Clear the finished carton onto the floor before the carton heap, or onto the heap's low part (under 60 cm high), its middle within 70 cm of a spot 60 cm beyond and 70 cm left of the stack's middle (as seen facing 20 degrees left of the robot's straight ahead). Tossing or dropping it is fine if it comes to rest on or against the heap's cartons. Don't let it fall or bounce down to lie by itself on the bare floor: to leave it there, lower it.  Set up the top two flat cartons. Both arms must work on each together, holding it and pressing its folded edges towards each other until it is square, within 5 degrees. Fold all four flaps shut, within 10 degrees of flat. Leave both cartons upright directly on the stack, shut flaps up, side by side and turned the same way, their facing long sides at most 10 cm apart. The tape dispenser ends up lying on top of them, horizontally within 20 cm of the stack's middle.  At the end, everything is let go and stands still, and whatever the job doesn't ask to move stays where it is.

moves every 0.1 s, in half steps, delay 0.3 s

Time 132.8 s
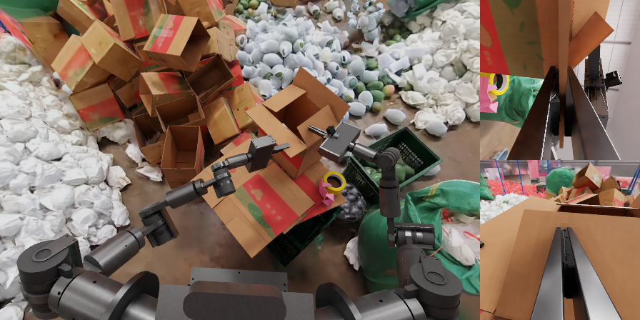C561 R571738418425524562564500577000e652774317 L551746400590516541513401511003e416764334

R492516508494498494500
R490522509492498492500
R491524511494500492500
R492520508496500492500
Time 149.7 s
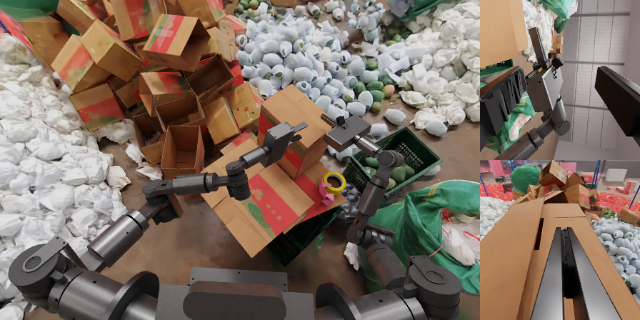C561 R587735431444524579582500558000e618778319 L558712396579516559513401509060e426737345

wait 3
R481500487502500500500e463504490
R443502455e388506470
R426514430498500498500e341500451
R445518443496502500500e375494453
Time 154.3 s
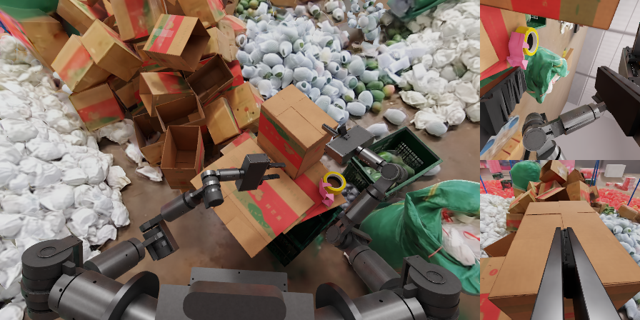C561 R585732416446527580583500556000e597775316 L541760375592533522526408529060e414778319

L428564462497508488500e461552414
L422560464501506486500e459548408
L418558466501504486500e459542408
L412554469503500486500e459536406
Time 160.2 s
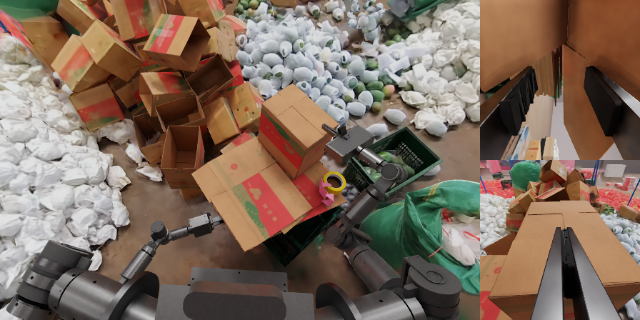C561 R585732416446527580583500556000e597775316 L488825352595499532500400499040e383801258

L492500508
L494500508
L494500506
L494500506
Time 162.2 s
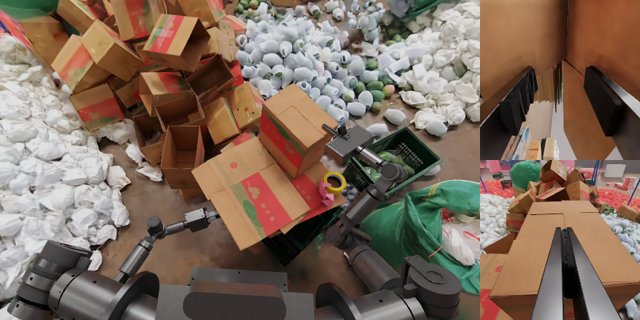C561 R585732416446527580583500556000e597775316 L484825357595499533500400499040e380802262

hold
L500500500498500500460
L500500500500500500460
L500500500500500500487
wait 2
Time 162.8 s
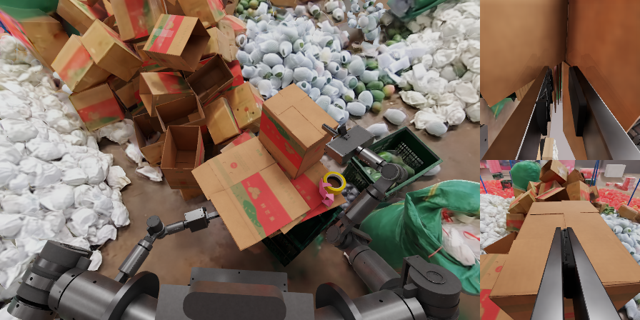C561 R585732416446527580583500556000e597775316 L484825357595499533500400499000e380802262

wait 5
L507500490
L513500479
L513500477
L513500479
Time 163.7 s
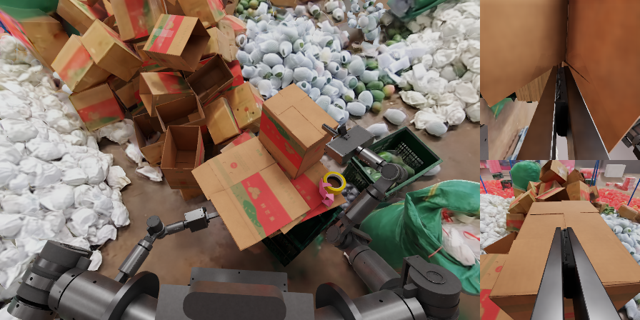C561 R585732416446527580583500556000e597775316 L484825357594500533500400500000e381802261

L511500481
L509500481
L509500483
L507500488
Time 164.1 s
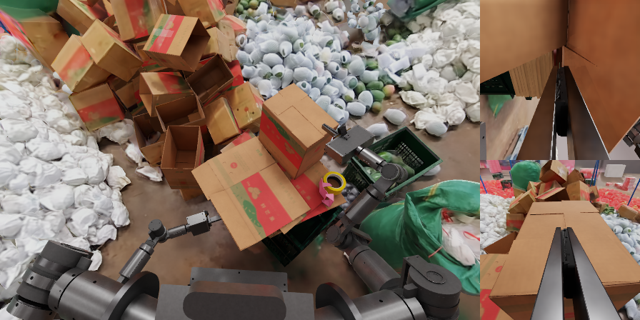C561 R585732416446527580583500556000e597775316 L487825352594500533500400500000e382801258

L504506492
L502510494
L502510496
L502510496
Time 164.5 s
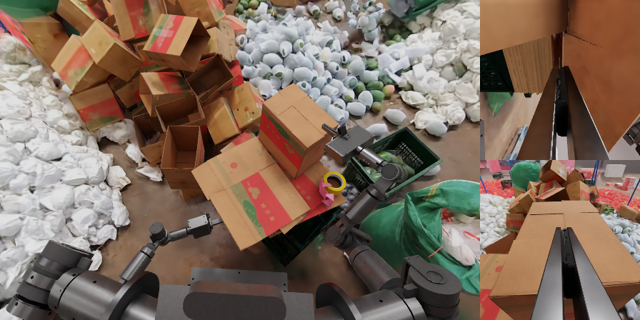C561 R585732416446527580583500556000e597775316 L488826349595500533500400500000e382801256

L502508496
L500508498
L500508498
L502506498
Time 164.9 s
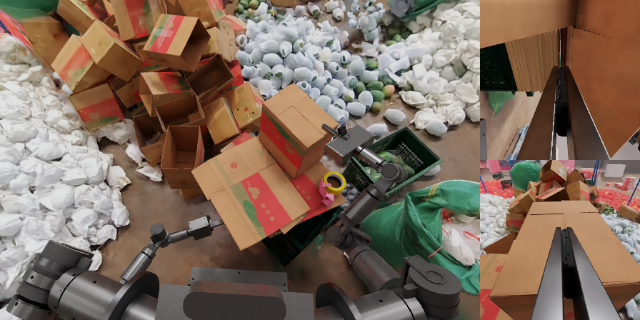C561 R585732416446527580583500556000e597775316 L488828348595500533500400500000e383801255

L502504498
L500504498
L500504498
L500504498
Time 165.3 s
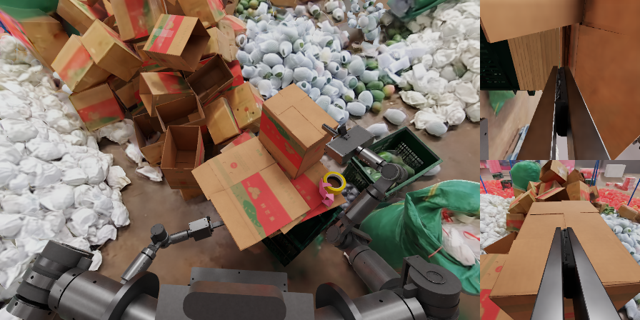C561 R585732416446527580583500556000e597775316 L489830348595500533500400500000e383801255

L500504498
L502504500
L502504500
L500502498
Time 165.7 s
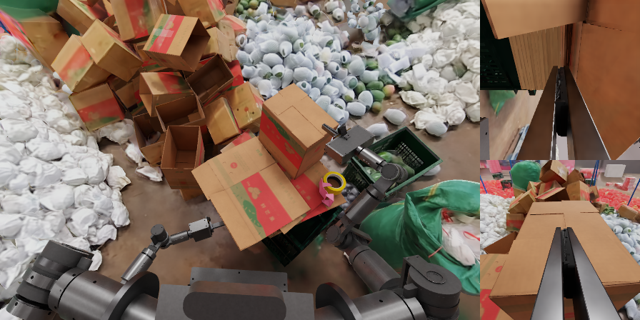C561 R585732416446527580583500556000e597775316 L489831347595500533500400500000e384801255

L500502498
L500504498
L500504498
L502504498
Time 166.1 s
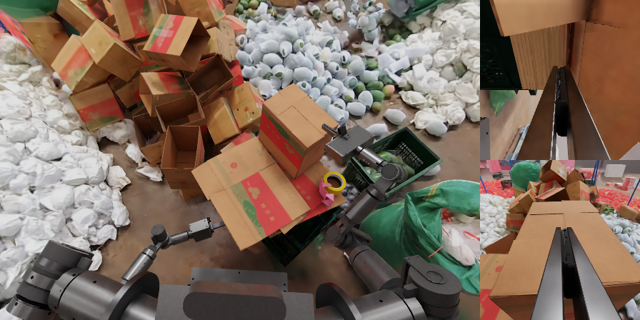C561 R585732416446527580583500556000e597775316 L489831347595500533500400500000e384801255

hold
hold
hold
hold
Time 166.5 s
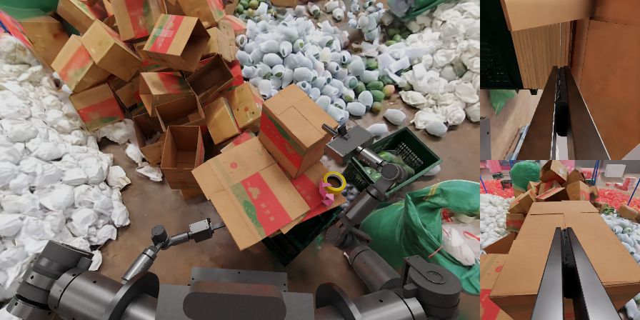C561 R585732416446527580583500556000e597775316 L489832346595500533500400500000e384801255

hold
L500500500500500500540
L500500500500500500540
L500500500500500500540
L500500500500500500532
L500500500500500500514
hold
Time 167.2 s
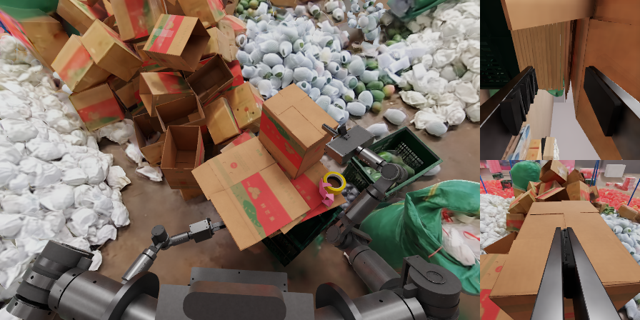C561 R585732416446527580583500556000e597775316 L489832346595500533500400500057e384801255

hold
hold
hold
hold
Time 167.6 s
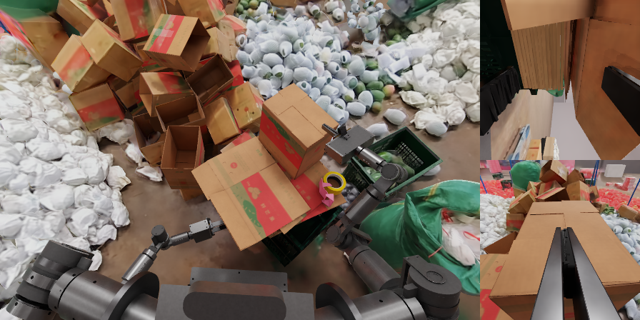C561 R585732416446527580583500556000e597775316 L489832346595500533500400500071e384801256

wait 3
L493500510
L487500521
L485500525
L485500525
L485500525
L491500515
L491500515
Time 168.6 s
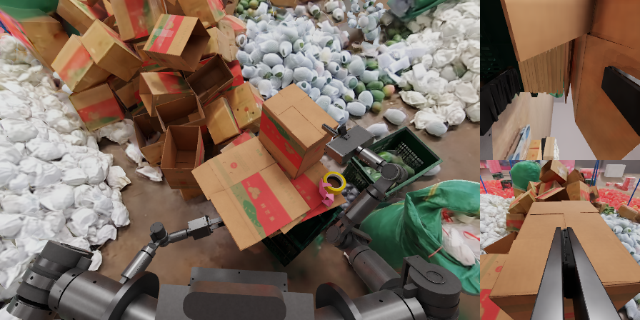C561 R585732416446527580583500556000e597775316 L486832351595500533500400500071e383801258

L489500521
L487500523
L487500519
L489500517
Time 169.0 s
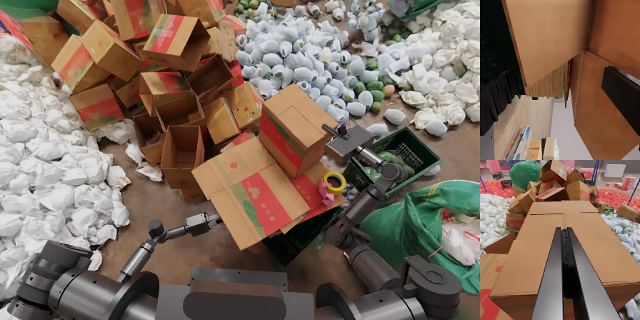C561 R585732416446527580583500556000e597775316 L484832355595500533500400500071e382802262

L491500517
L493500512
L495500510
L493500512
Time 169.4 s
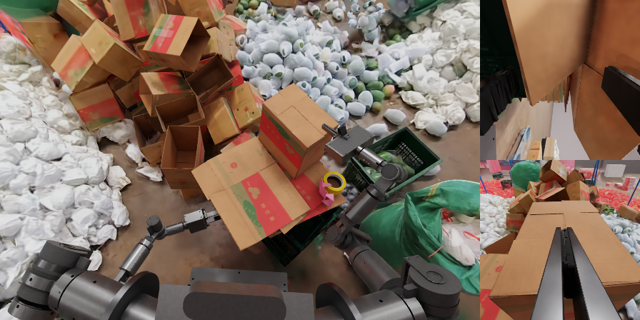C561 R585732416446527580583500556000e597775316 L481832359595500533500400500071e381802265

L493500512
L495500510
L494498508
L494500508
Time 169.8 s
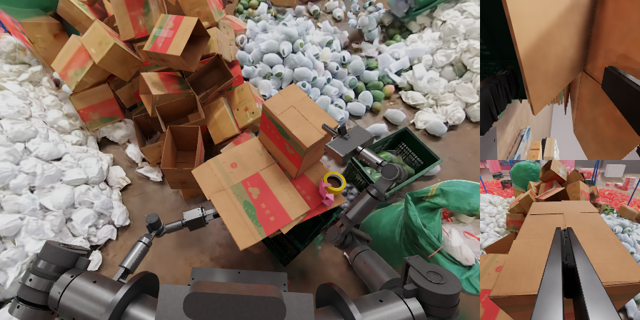C561 R585732416446527580583500556000e597775316 L480832361595500533500400500071e380802267

L496500508
L496500506
L496500504
L496500506
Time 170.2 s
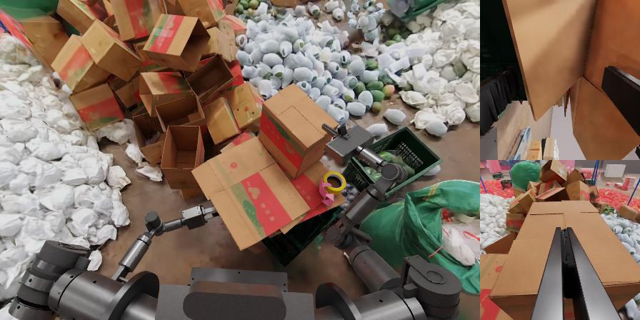C561 R585732416446527580583500556000e597775316 L479832363595500533500400500071e380802269

L496500506
L496500504
L498500504
L498500504
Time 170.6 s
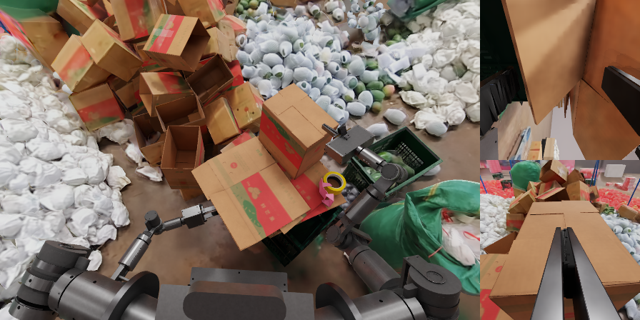C561 R585732416446527580583500556000e597775316 L478832364595500533500400500071e380802270

L496500504
L496500504
L498500504
L498500504
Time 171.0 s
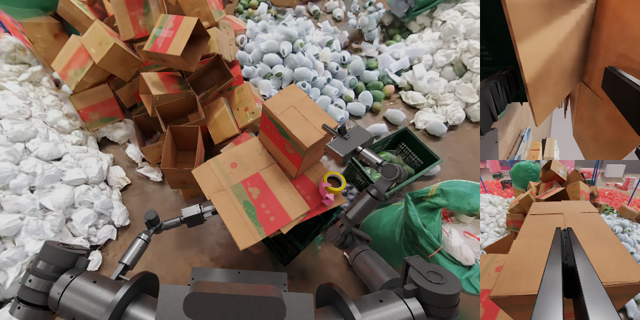C561 R585732416446527580583500556000e597775316 L478832365595500533500400500071e379802270

L496500504
L496500504
L498500504
hold
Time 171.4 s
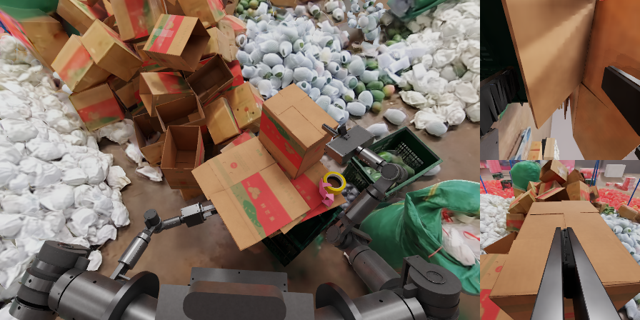C561 R585732416446527580583500556000e597775316 L477832366595500533500400500071e379802271

hold
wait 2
L500484500500500500460
L500468500500500500460
L502470496500500500460
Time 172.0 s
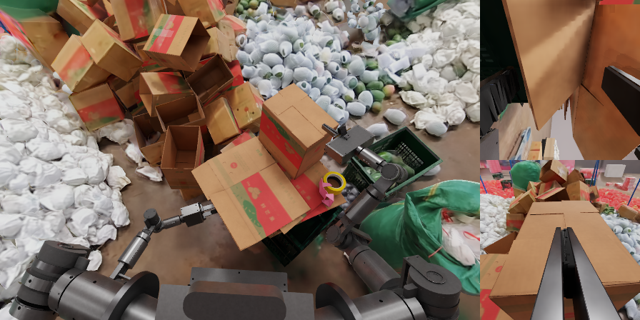C561 R585732416446527580583500556000e597775316 L477832366595500533500400500071e379802271

L502474496500500500465
L500488498500502500489
hold
hold
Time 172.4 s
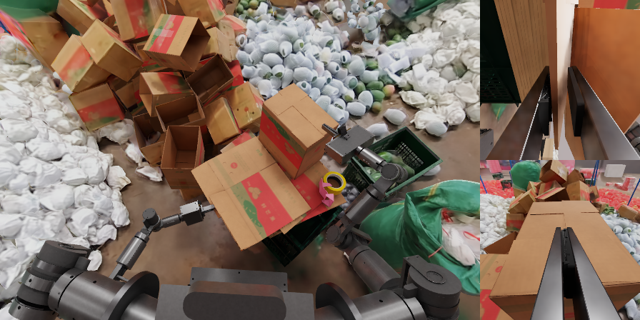C561 R585732416446527580583500556000e597775316 L477825366594499533499400500003e378802270

hold
hold
hold
L502454500498500502498
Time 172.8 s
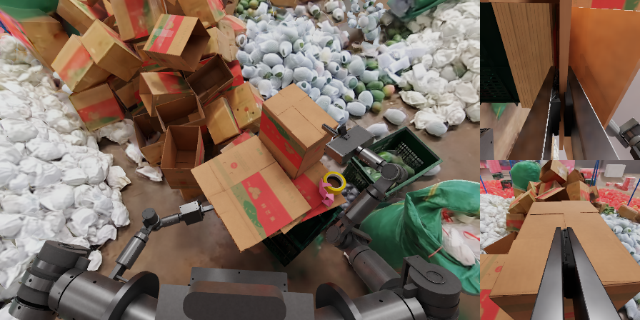C561 R585732416446527580583500556000e597775316 L477825366595499532500400499003e376802270

L504408502496500506498
L508398500498500506498
L512398501500500506498
L512400503498500506498
L514398505498500506498
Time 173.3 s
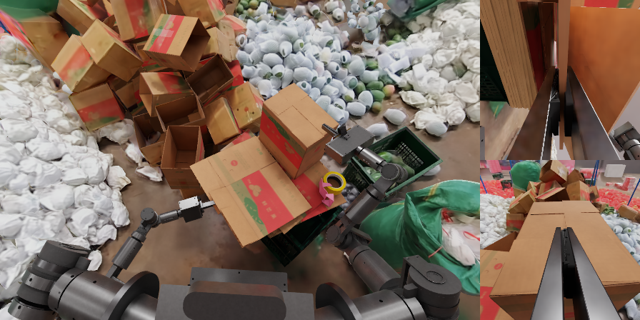C561 R585732416446527580583500556000e597775316 L478809367594503533502400503003e372802270

L516396507500502506498
L519396509498502504498
L521398511498500504498
L521400511500500504498
